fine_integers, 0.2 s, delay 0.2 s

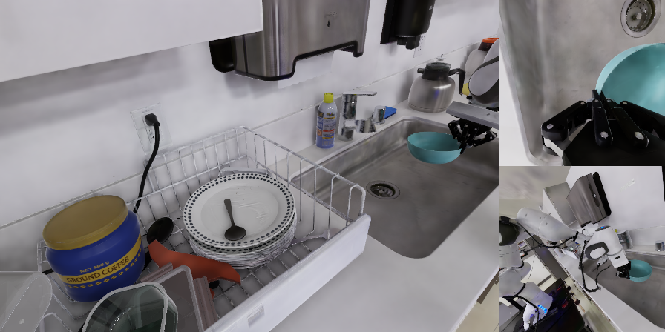R 537 -383 19, 9 -4 -99, 100 0 9, 4. Camera 294 617 519, 70 -47 -54, -60 -80 -9
53681,-38283,1878,21503,21547,519,424

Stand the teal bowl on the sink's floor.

55521,-41006,-6609,21546,21315,290,48
